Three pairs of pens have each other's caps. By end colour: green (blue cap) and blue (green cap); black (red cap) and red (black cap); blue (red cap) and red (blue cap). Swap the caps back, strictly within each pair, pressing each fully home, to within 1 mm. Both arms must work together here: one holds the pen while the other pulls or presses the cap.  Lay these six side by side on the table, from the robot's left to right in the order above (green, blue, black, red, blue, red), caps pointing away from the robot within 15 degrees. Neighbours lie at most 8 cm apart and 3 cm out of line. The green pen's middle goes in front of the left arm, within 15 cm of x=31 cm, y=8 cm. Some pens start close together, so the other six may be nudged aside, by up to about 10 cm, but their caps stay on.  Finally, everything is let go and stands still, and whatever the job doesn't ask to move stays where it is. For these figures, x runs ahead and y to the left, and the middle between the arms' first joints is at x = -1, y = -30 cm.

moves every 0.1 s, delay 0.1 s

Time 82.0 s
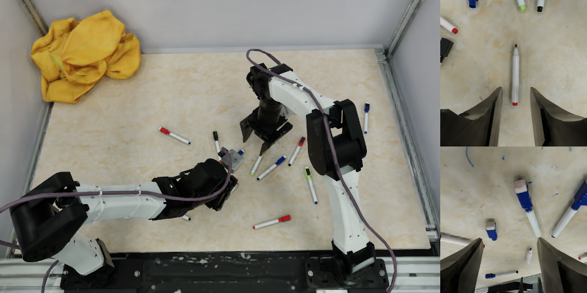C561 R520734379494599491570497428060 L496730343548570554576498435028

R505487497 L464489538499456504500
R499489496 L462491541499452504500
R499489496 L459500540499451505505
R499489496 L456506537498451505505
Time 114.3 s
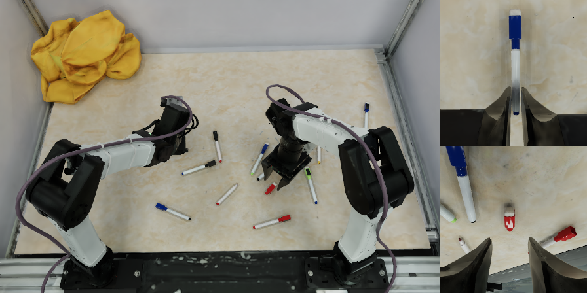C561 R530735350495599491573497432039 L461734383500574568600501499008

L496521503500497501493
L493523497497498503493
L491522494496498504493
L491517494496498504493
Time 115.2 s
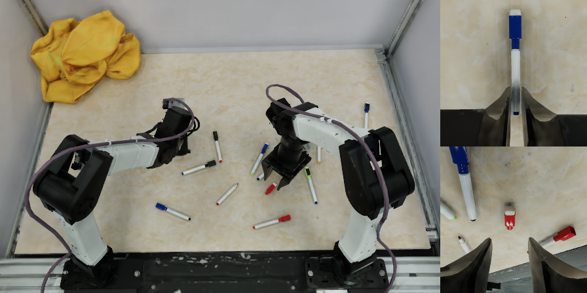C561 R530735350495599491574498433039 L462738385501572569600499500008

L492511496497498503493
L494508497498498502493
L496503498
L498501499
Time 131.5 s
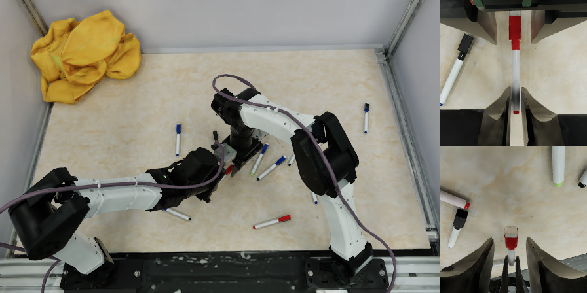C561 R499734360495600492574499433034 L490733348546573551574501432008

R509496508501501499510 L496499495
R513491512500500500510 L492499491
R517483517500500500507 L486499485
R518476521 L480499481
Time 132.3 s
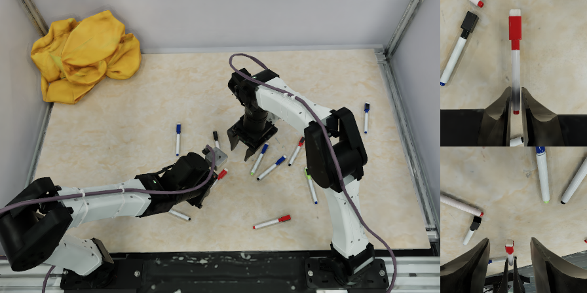C561 R508728370493600494574501432044 L484733344545574550575500433008

R548527530497474498494 L475484574502460501493
R544532526496474497494 L472493574501458501493
R527527512496480497500 L470503568501459502493
R512519504496485497500 L470507565501460501493
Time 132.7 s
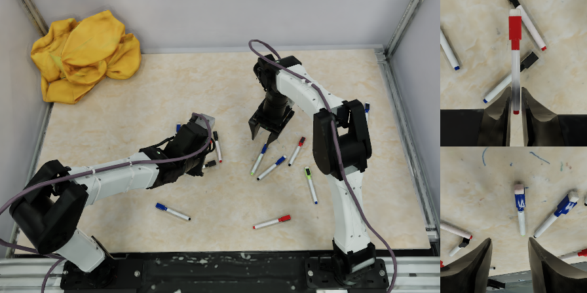C561 R524730382493600494585502448039 L478729367522574563594500466008

R504514498497490497500 L477508551502468501493
R500513498497493498500 L483507540503475500493
R500515497497495497500 L490506525504484500493
R499515497497496497500 L494505517505490499493
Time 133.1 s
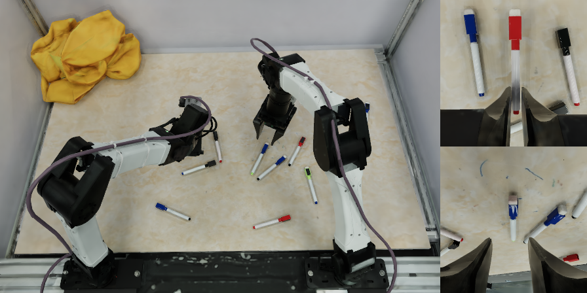C561 R526731383494600493589502455039 L473734381503576565600501494008

R499514497497498497500 L497506514506493499493
R499509498 L498507514507494498493
R499503500 L496512510505495500493
L493517505503495501493
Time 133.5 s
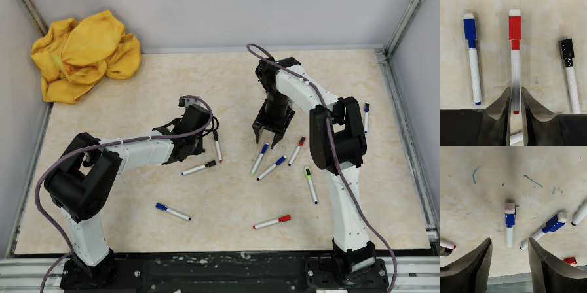C561 R526735382496599489590499457039 L473736383502575567600500497008

R500498501 L490517502501496503493
L489514500501496503493
L490508501501496503493
L491504502502496502493
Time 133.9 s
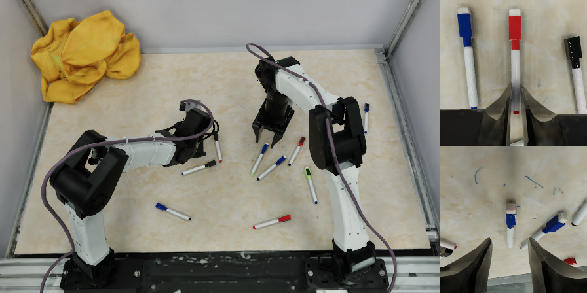C561 R526735382497599490590499457039 L473740383501575566600500498008

L491503503502496502493
L491503503502496502493
L491503503502496502493
L491503503502496502493
L492503502502496502493
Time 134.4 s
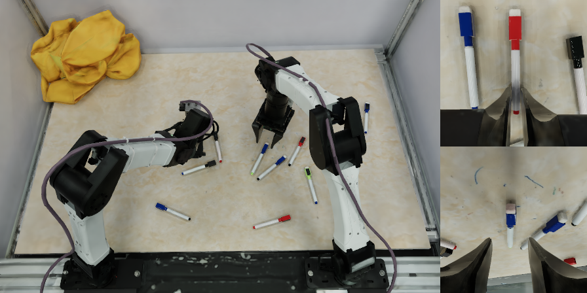C561 R526735382497599490590499457039 L473741383501575566600500498008

L494502502501497502493
L497501501
hold
hold
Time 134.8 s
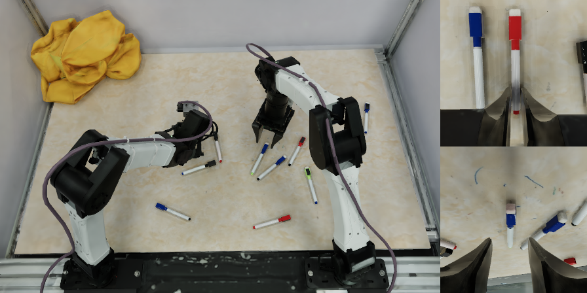C561 R526735382497599490590499457039 L470741384497574567600502502008

hold
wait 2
L501500500500501500519
L501500500500501500519
L501500500500501500517
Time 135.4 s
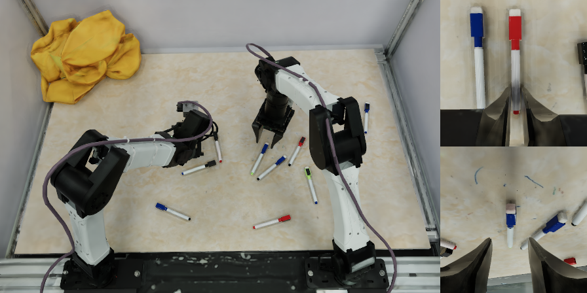C561 R526735382497599490590499457039 L470741384497574567600502502009

hold
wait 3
R499505500 L501491500
R499512500501501501500 L501482500
R499519501 L501472500
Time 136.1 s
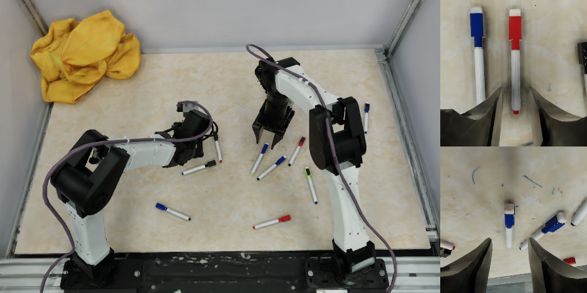C561 R526736381497599489590498457039 L470741384497574567600503502026

R498522504502502501500 L502462501
R496519508504502502500 L506457490501506498507
R496517510504501502500 L509457478502513497507
R496513508503501501500 L513464456501522498513
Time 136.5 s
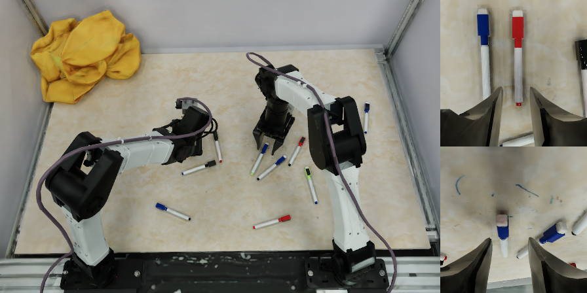C561 R527740379498599487590497456039 L470737383496575566600504502027

R497509508 L515474437500530500508
R497508507 L518487424498537501514
R498508505 L519493422498539501509
R498507504 L519498424498540500514
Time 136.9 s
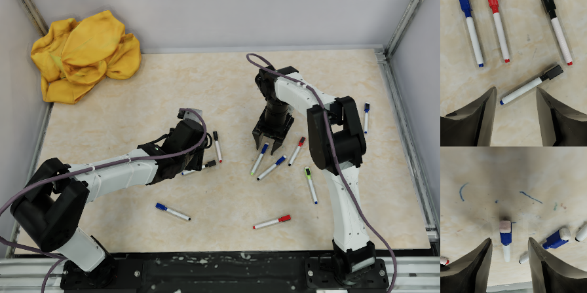C561 R527742380497599489590498456039 L472728369512573567598502481042

R498507504 L520501425499540500508
R499507503 L519504434499536499510
R499507502 L517505443500531499506
R499506501 L513502464500521498500
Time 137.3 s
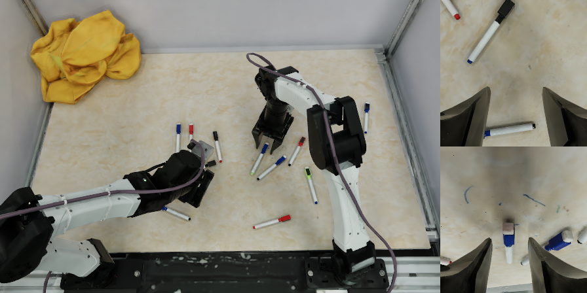C561 R526742381496599491590499455039 L477729344536575556583502444058

R500505500 L509500480500513498500
R500502500 L507497492500507497500
L506496495500505497500
R500498501 L505496496500505497500
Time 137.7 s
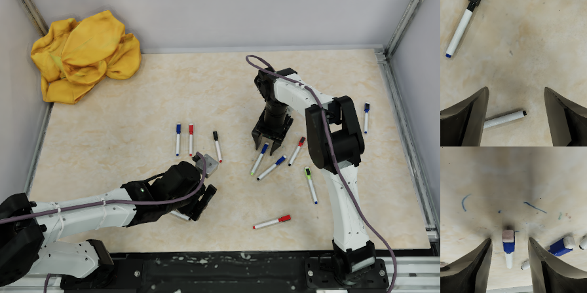C561 R526744381497599490589498455039 L478730339542575551576502435060

R500498501 L505497496500504498500
L504497497501503498500
R500498501 L503498498
L502499498
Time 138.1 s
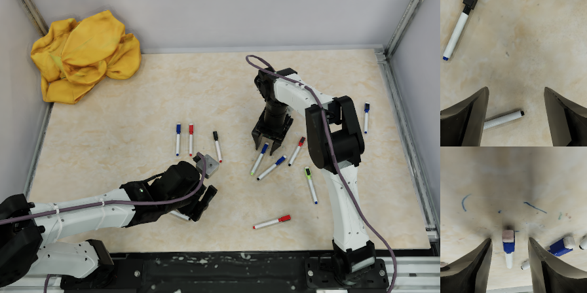C561 R526744381497599490589498455039 L479729338544574550574501433060

L501499498
hold
hold
hold
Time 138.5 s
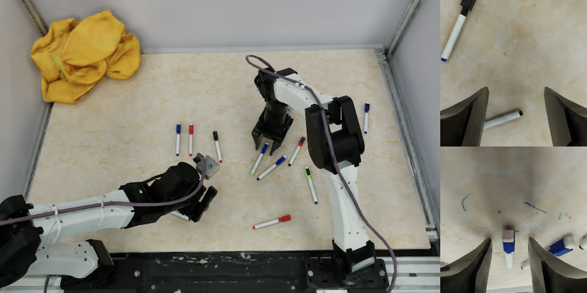C561 R526744381497599490589498455039 L479729337545574550574501432060

hold
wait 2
R499499501500500501462
R499499501500500501462
R499499501500500501475
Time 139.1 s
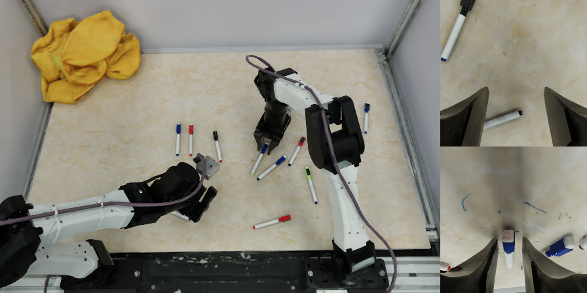C561 R526744381497599490589498455018 L479729337545574550574501432060

R499499501501500501490
R500499501500500501490
R500499500500500501490
R500490500
R500481500
R500472500
R501465498
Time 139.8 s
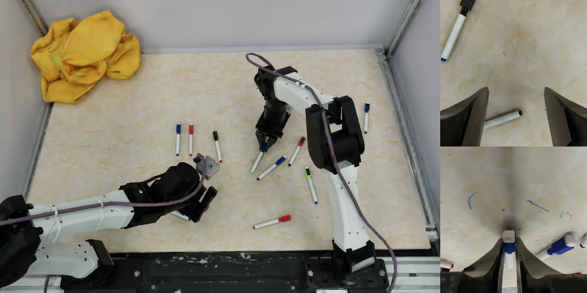C561 R526743382496599491589499455011 L479729337545574550574501432060

R489468484499504499490
R476470472499509500490
R457477455499516500490
R444484442499521500490
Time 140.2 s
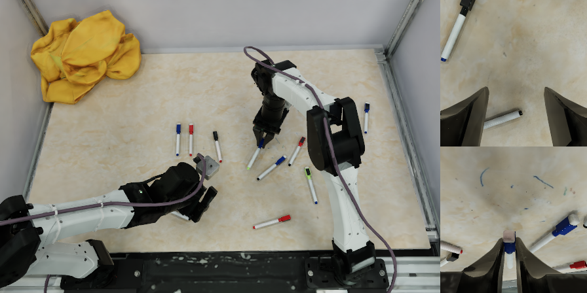C561 R522736380496600491588499452011 L479729337545574550574501432060

R444496446499523500490
R449506457500523501490
R469507479501519501490 L504502505
R486504492501515501490 L509504509
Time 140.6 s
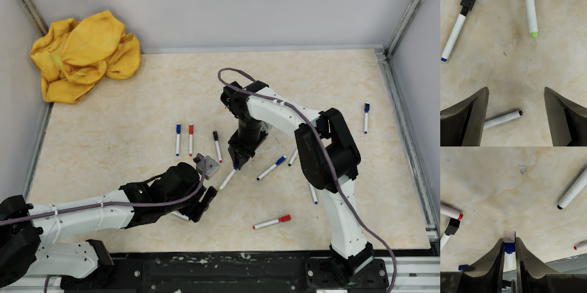C561 R505735362497599489581496441011 L479729337545574550574501432060

R497497502502510501490 L516506516
R501496502502507501490 L523506523
R503496500501504501490 L531499530502500497500
R504496499501503501490 L537493535503501494500
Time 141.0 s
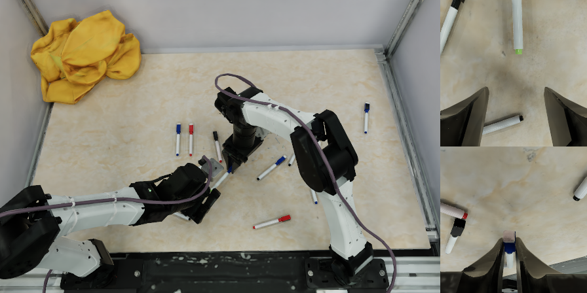C561 R502736362495599491575497434011 L480735338541578547574503432060

R504495499 L535490534504501493500
R503496500 L531491529503502494500
R502498501 L524491521503502495478
L519489516503502495478
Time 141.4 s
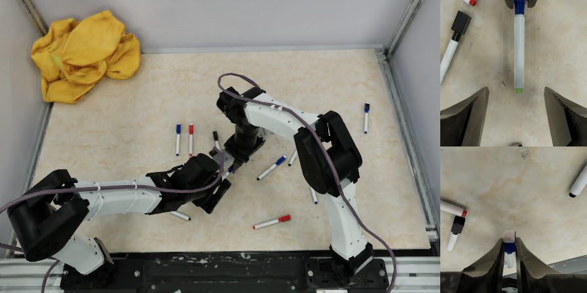C561 R502735362494600492574499433011 L487736345541577549574502433058

R501502499 L514489512502502495484
L512489511502502495500
L512489510502502496500
L512489510502502496500
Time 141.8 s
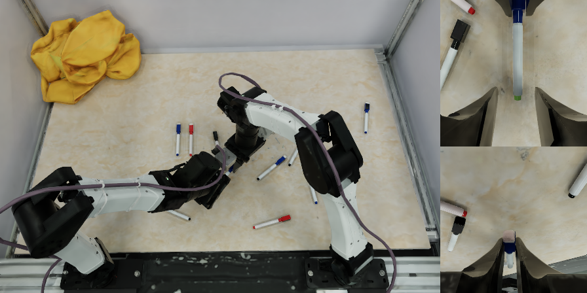C561 R503735362494600492574499432011 L488736346542576549574502433039

L511491509502501496500
L507495506
L503499502
hold
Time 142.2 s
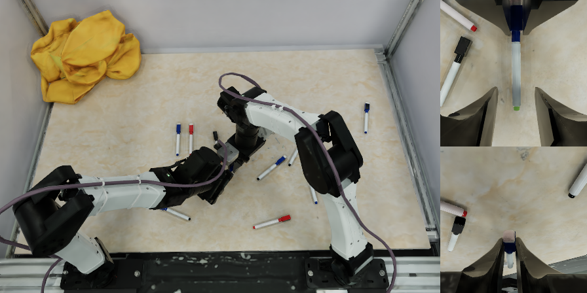C561 R503735362494600492574499432011 L491734349546574550573501432039

hold
hold
hold
L499500499500500500462
L500500499500500500462
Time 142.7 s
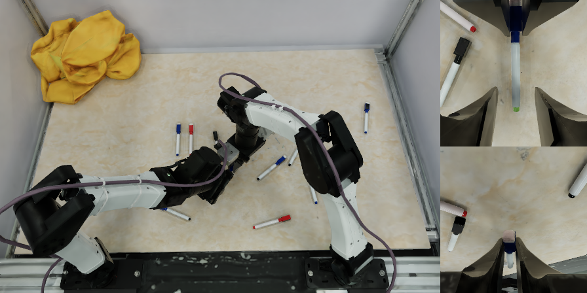C561 R503735362494600492574499432011 L491734349546574550573501432032

L499500500500500500476
L499500500500500500493
L499500500500500500493
L499500500500500501493
R504500505501501498490 L497502497498500503493
R509500511503501497490 L494503494496501505493
R512499517504503497490 L491505492494500507493
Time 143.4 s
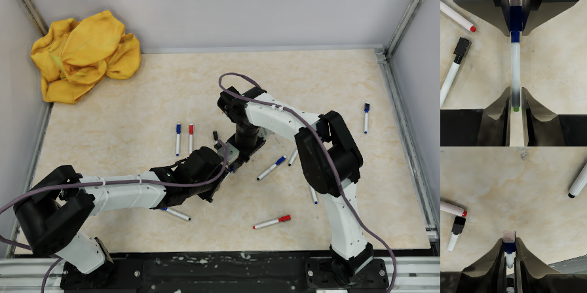C561 R503735362494600492574499432011 L491734349546574550573501432008

R516498523506505496490 L488507490493499508493
R519498526507506494490 L486508488493498509493
R521498530509507493490 L484510486492497510493
R522498530509506492490 L483512485491498510493
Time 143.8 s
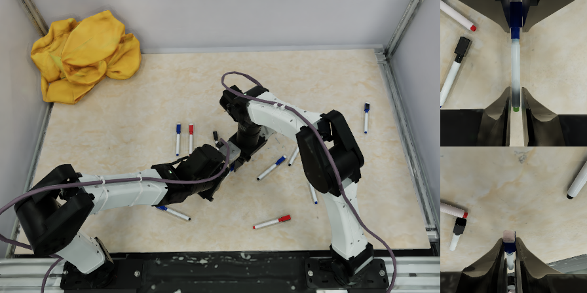C561 R505735363494600492572499431011 L491733348543577548573501432008

R515496526508503494490 L484510488493498509493
R506495518507499497490 L489507492495501506493
R502496512505495498490 L492506493496504505493
R502498509504494498490 L494505495497505503493
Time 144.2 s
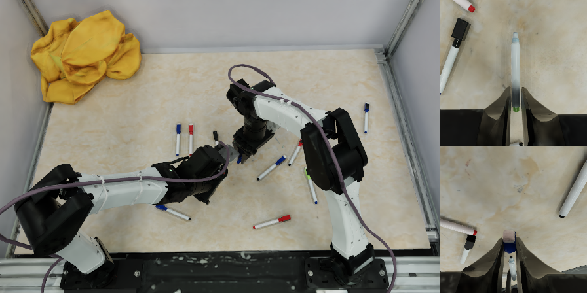C561 R509735369498600497570499428011 L488735346538581544573502432008

R502498508503493498490 L496504495497506503493
R501497509503496498490 L495503496498503503493
R501498509503498498490 L495503496498501503493
R495502512500499500490 L500500492500499500493
